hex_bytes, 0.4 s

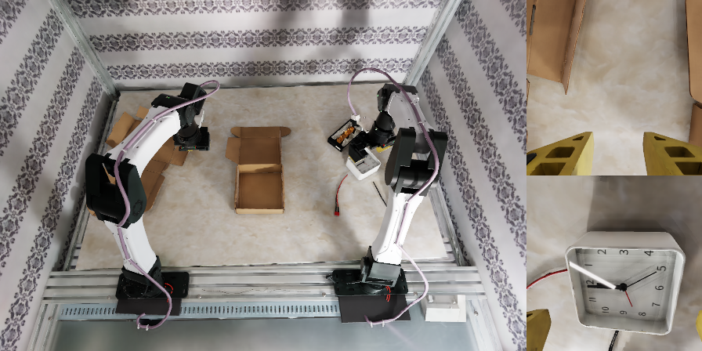R 316 862 556, -11 99 -9, 87 14 48, 92. L -222 800 549, -1 98 22, 100 1 1, 30. Camera 936, -2 87 49, 100 2 0

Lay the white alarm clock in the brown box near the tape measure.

7F483D83380E7F47DE00E800800800800800800AD6
